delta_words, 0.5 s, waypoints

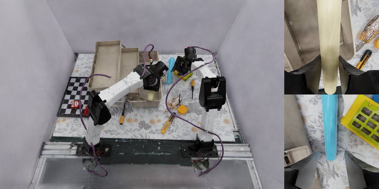R 211 859 698, -24 79 57, 88 42 -20, 51. L 40 766 502, 12 86 50, 98 -2 -20, 32. Camera 947, -2 86 52, 100 2 0

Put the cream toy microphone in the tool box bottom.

R up 1 open 1 L left 4 down 9 away 36 tipaway 2 ccw 9 tipleft 1 close 32
